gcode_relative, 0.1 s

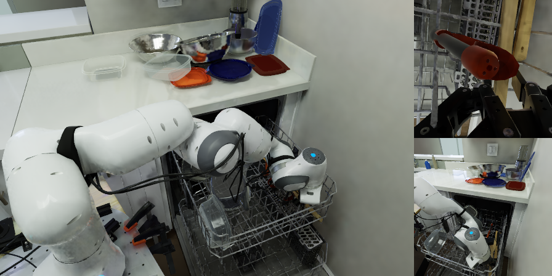R 761 -112 -362, 26 4 -97, 96 -7 26, 32. Camera 50 -420 547, 45 63 -64, 81 -59 -1

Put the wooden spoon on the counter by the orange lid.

G91 G1 X0.8 Y-0.2 Z1.7 A0.3 B0.1 C0.0 S0.4
